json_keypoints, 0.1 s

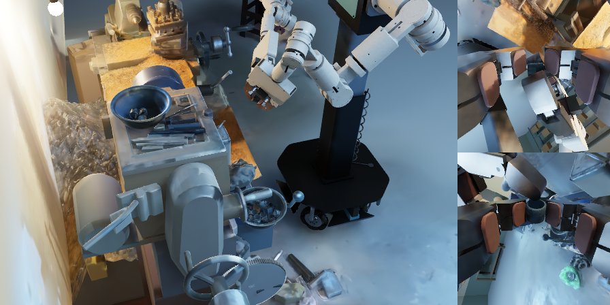R 520 243 1021, 39 87 -31, 25 -42 -87, 26. L 535 246 1015, 2 -62 -78, 56 -64 52, 26. Base. Head 0 35. Camera 1117 1811 2258, -21 -71 -67, -96 29 0
{"right": {"points": [473.1, 139.4, 1057.8, 514.4, 253.2, 1041.1, 525.7, 233.7, 1000.6]}, "left": {"points": [532.8, 320.3, 1108.9, 547.9, 230.8, 1027.1, 521.7, 260.6, 1002.9]}, "base": [0.0, 0.0, 0.000], "head": [0.001, 0.611]}

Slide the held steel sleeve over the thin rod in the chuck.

{"right": {"points": [473.0, 139.2, 1058.0, 514.2, 253.0, 1041.1, 525.6, 233.6, 1000.9]}, "left": {"points": [532.8, 320.2, 1109.0, 548.9, 229.6, 1028.0, 520.7, 261.7, 1002.0]}, "head": [0.002, 0.612]}
